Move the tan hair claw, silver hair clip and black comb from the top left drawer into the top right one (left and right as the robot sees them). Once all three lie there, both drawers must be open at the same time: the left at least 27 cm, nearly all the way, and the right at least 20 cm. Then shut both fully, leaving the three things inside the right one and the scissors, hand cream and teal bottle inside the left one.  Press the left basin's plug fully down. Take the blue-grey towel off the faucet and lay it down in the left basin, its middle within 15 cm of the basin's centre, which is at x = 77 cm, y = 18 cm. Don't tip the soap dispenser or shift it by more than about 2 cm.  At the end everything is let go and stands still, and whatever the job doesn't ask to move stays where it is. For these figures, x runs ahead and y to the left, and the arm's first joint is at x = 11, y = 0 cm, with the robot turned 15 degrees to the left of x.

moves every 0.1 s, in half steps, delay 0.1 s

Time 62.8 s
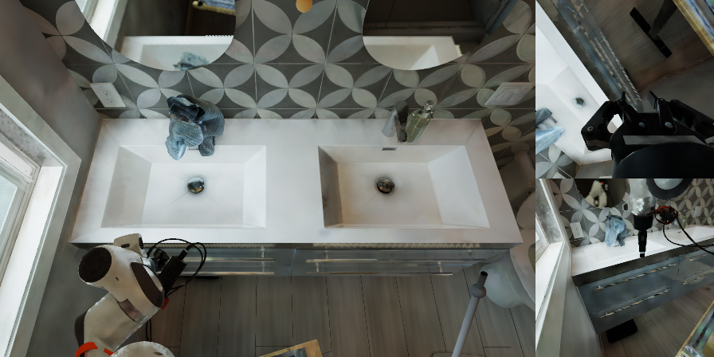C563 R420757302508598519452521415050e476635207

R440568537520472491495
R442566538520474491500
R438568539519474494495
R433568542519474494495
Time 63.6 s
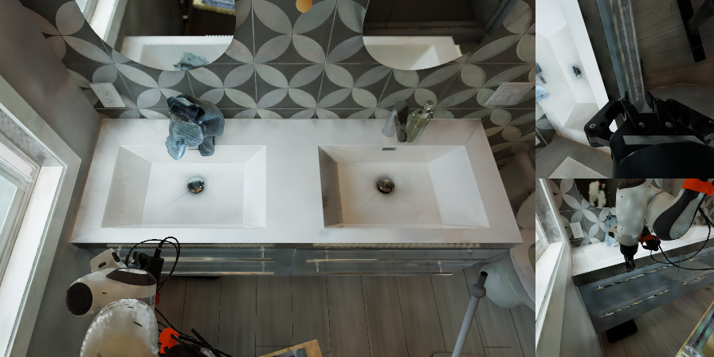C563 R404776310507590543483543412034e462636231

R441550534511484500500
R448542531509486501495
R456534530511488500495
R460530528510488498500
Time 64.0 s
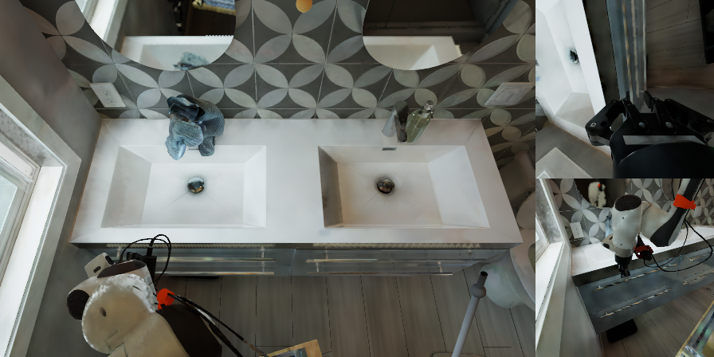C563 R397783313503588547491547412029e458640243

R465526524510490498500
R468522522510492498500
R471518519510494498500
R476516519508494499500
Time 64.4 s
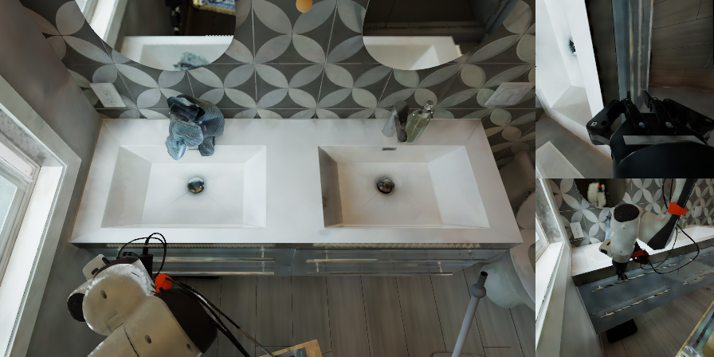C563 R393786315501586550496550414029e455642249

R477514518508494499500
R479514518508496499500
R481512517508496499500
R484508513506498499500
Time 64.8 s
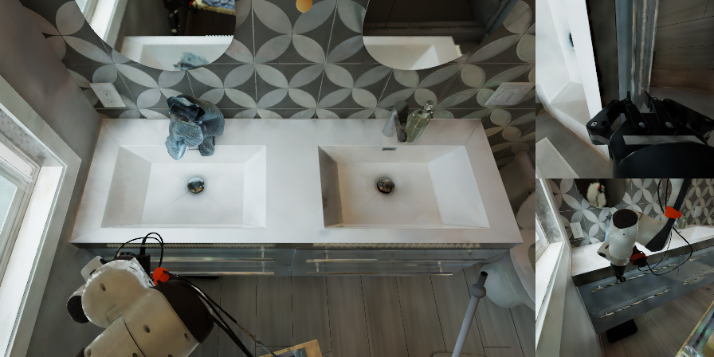C563 R391788316500585552499552415029e454644251

R488504512
R492500512
R494500511
R496498510
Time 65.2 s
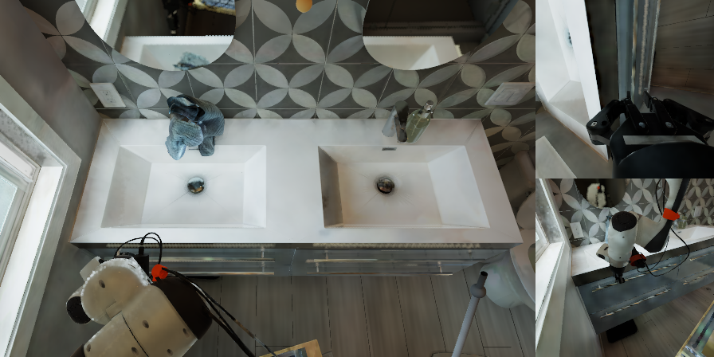C563 R390789317500585553500553415029e453644252

R497500508
R498500505
hold
hold
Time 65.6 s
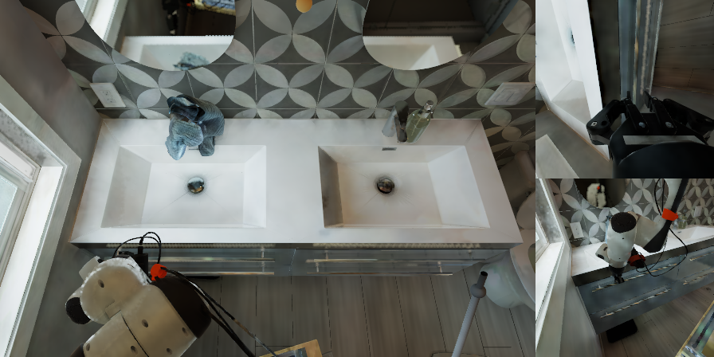C563 R389789318500584554500554416029e453645253

hold
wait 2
R499520509
R501540517
R500562526
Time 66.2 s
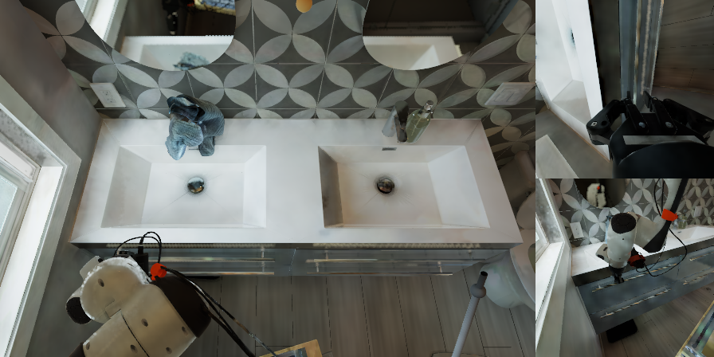C563 R389790319500583555500555417029e452646255

R498578531
R494576531
R491570530
R490554522
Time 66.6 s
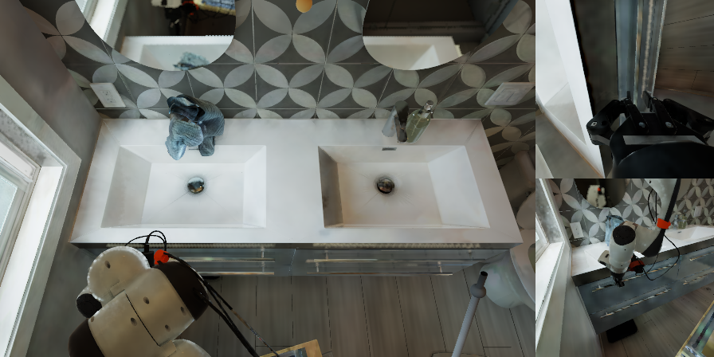C563 R390800323500584555500555416029e450651262

R490540517
R492526512
R492518508
R493510505
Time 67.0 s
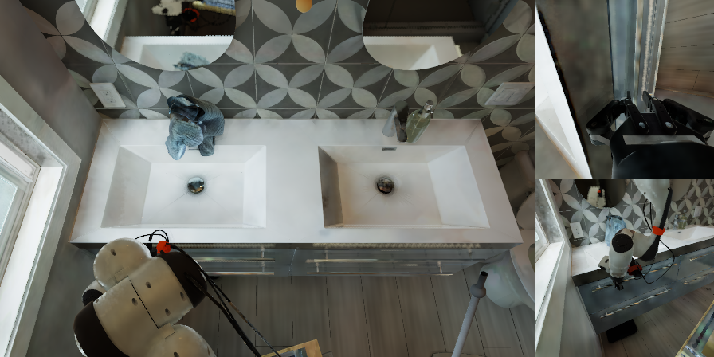C563 R390805325500584554500554416029e448656267

R495506504
R496504502
hold
hold
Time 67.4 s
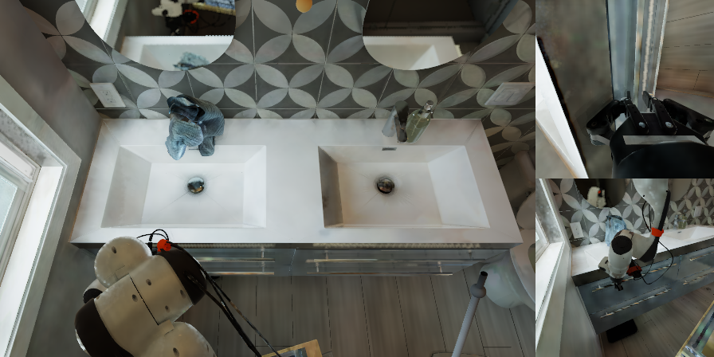C563 R390806326500584554500554416029e447657268

hold
R497498499500500500471
R497498499500500500471
R498500501500500500474
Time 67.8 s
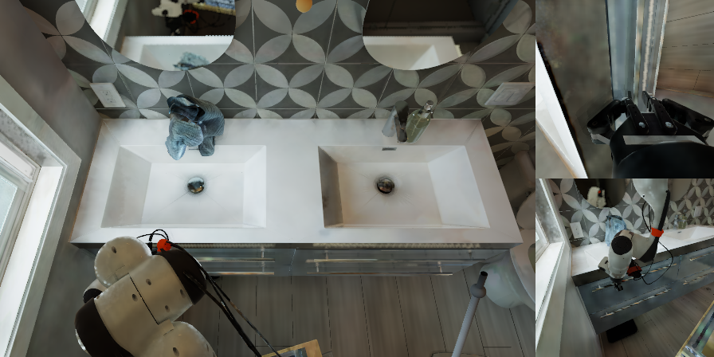C563 R389806326500584555500555416016e447657268

R499500498498500501484
R499502494498500501489
R499502494498500501489
R499502494498500501489
R499502494
R499502494
R499502494
R499502494
R501502467
R501502441
R501502410
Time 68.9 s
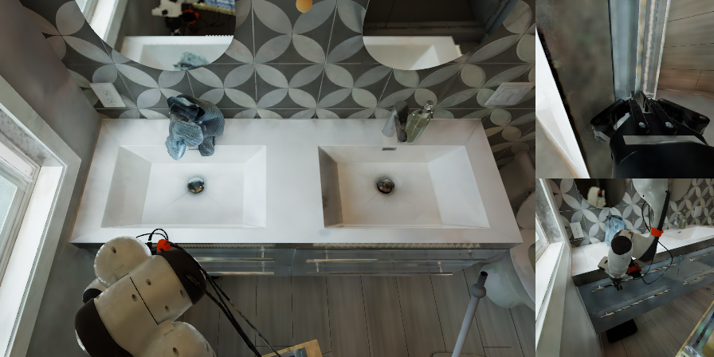C563 R389806326500583556499556417011e447656267

R500502383
R501502365
R501502354494498501490
R501502350494498501490
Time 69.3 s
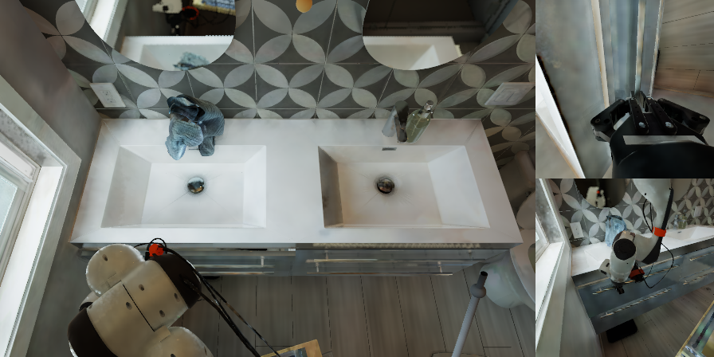C563 R389806316501582557499557418011e446654264

R500502357494498501490
R500502358494498501490
R499500361494498501490
R500500367493498499490
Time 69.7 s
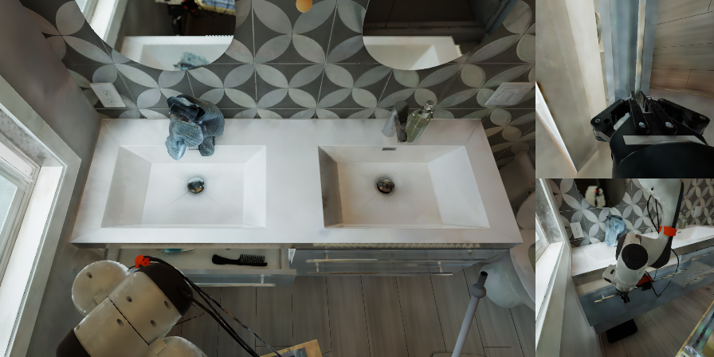C563 R389806301500582557499557418011e444651258

R501500365493498499490
R500500363493498499490
R500500367494498501490
R500500367494498501490
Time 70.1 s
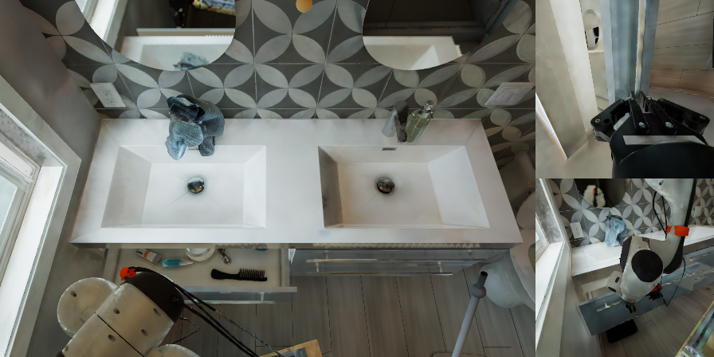C563 R389806287501582557500557418011e442649253

R499500366494498501490
R500498372494500501490
R500498374494500501490
R499498381494500501490
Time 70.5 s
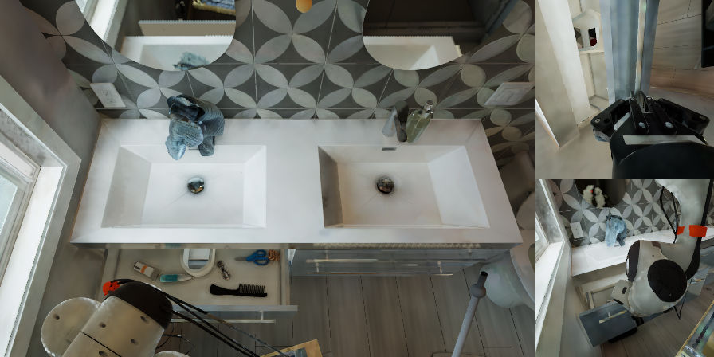C563 R389806270501582557500557418011e440648248

R500498404494500501490
R499498416494500501490
R500498428494500501490
R499498435494500501490
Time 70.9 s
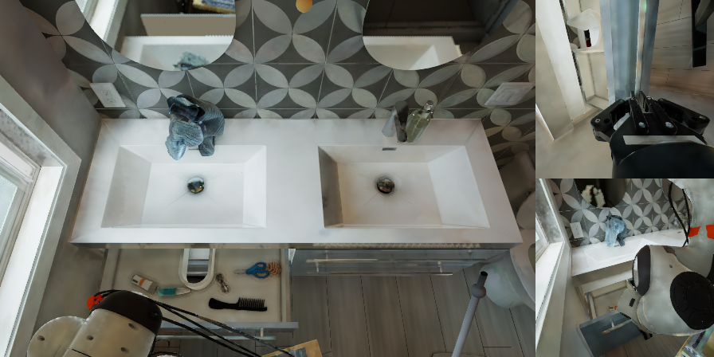C563 R389806261500582557500557418011e438647244

R499498446494500501490
R500498448494500501490
R500498450494500501490
R500498450494500501490
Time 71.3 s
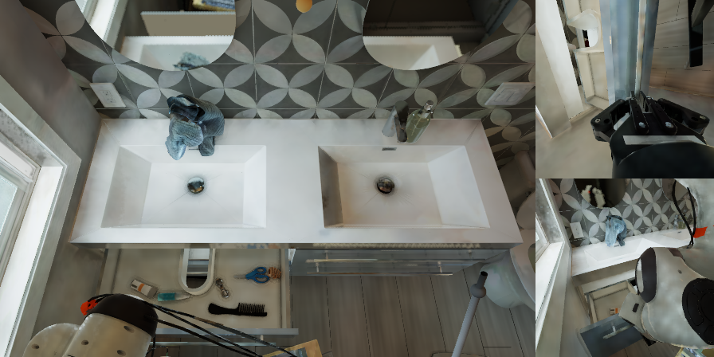C563 R389806258500583557500557418011e437647243

R499498452494500501490
R499498452494500501490
R498498451
R498498451
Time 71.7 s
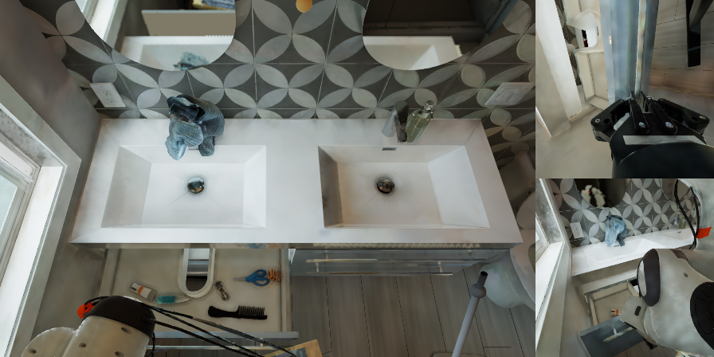C563 R389806255500583556500556417011e437647242

R498498455
R499498461
R499498468
R500498470
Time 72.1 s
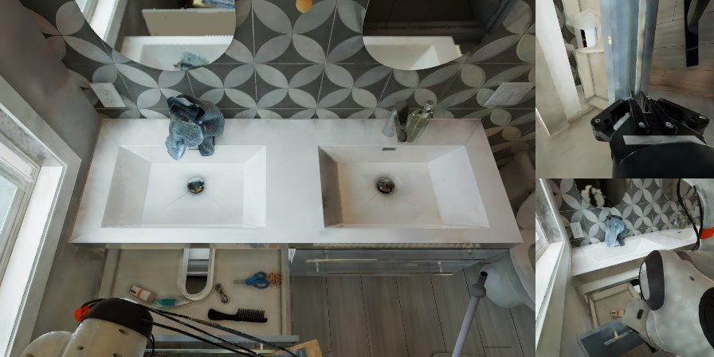C563 R389806253500583556500556417011e437647242

R499498472
R499498472
R499498472
R499498472
R499498472496500500518
R499498472496500500518
R499498472496500500518
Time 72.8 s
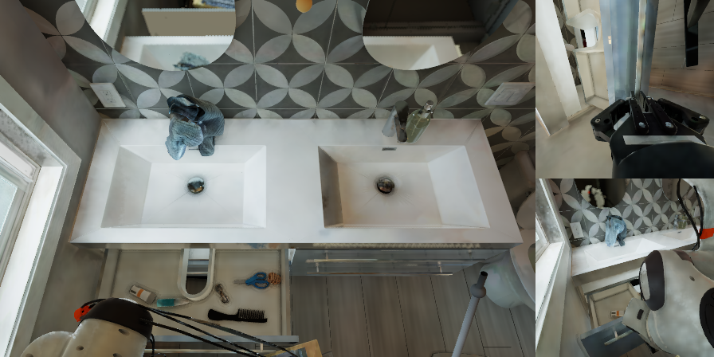C563 R389806252500583556500556417018e437647241

R500498474496500500515
R504498485497500499506
R507498497
R507498497
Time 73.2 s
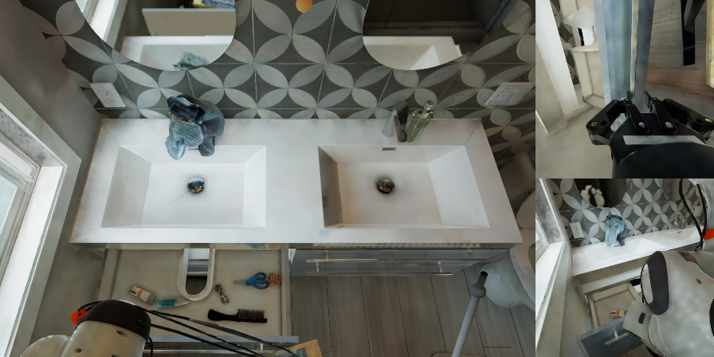C563 R388806250500583555500555417029e436647241

R507498497
R507498497
R508498499
R506500499
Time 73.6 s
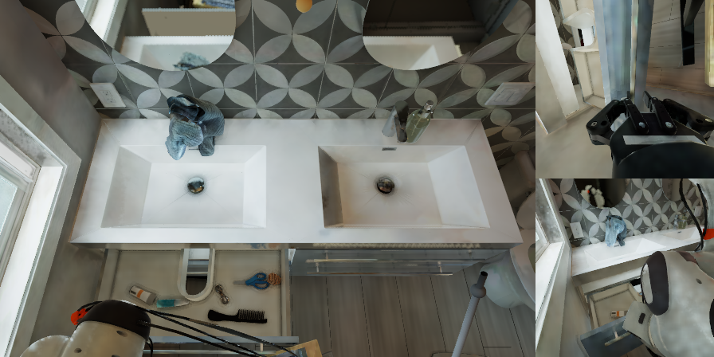C563 R388806250500584555499555416029e436647241

R507500501
R508474492494510501500
R508450483490522502500
R508418488487534505500
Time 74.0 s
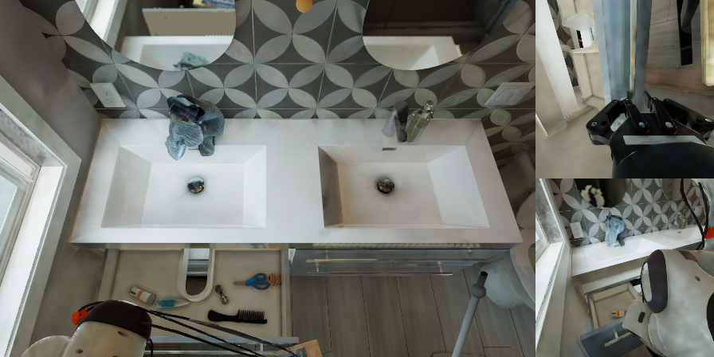C563 R389805248503586552495552415029e440645238

R506394498489540509500
R513390536491544510500
R524394570494544511500
R540424594496542510500
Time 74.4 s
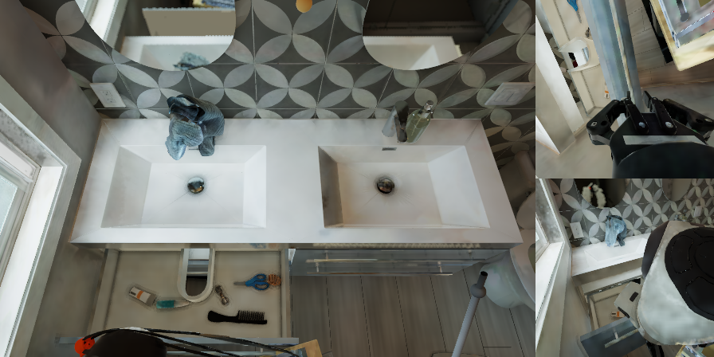C563 R390792246512591539472541413029e450638227

R553454604496542510500
R550476587494534507500
R555492583492534506500
R554498581489534505500
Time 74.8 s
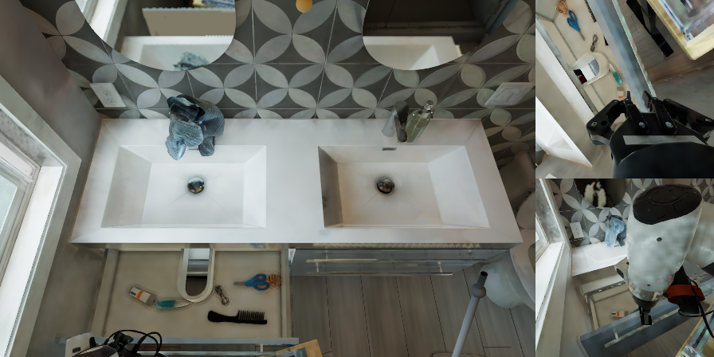C563 R397787258514593533453535419029e459636218

R546498572491530504500
R551500574488532503500
R554500575488534503500
R550500566490530502500
